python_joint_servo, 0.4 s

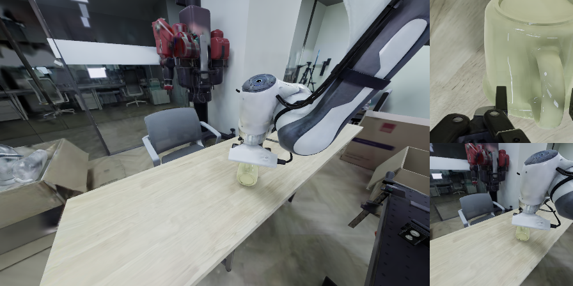R joints 30 29 -25 -131 -40 164 102, 552 14 116, 21 -33 -92, 83 56 -2, 50. Camera 292 397 459, 68 -53 -50, -62 -79 -1
arm.servo_j([0.524, 0.498, -0.439, -2.293, -0.694, 2.869, 1.786])
arm.gripper.move(0.050)

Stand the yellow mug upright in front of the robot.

arm.servo_j([0.049, 0.485, -0.006, -2.180, -0.206, 2.669, 1.202])
